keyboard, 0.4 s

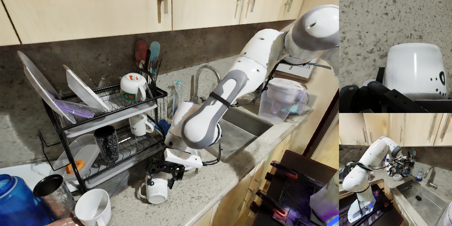R -50 571 397, -37 84 -40, -89 -45 -12, 87. Camera 633, -1 52 86, 100 2 0

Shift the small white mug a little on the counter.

> a5 f14 s6
